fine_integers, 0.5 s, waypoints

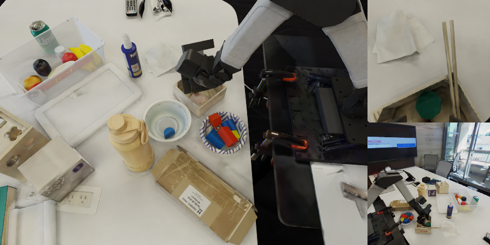R 410 -147 48, 26 -64 -72, -93 -36 -2, 64. Camera 424 341 723, 3 -45 -89, -100 -7 0
40983,-14721,4786,21248,-14771,8695,6419

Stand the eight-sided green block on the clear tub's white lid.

40672,-15224,3881,20984,-14421,8744,5103
